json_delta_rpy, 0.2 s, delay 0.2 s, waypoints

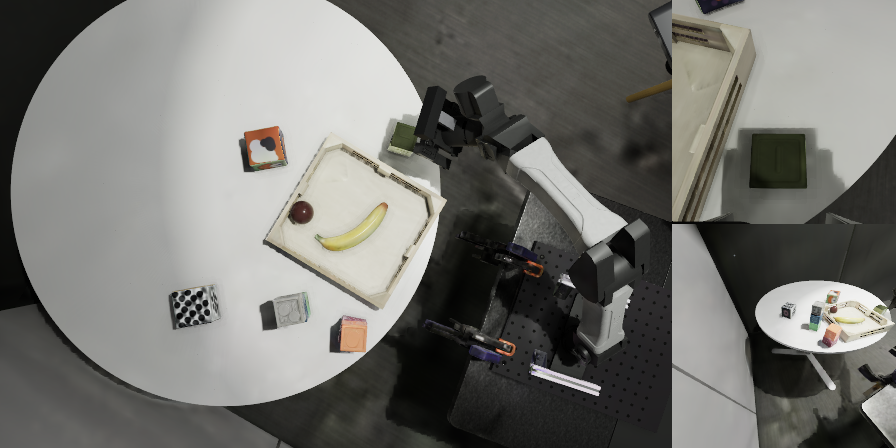R 452 -287 84, 61 4 -79, 7 -100 0, 74. Camera 551 -2 1073, 3 -4 -100, -93 -36 -1

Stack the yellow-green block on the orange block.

{"arm": {"position": {"x": 25.9, "y": 3.0, "z": -26.4}, "rotation": {"roll": 0.5, "pitch": 0.0, "yaw": -0.1}, "grip": 0.99}}
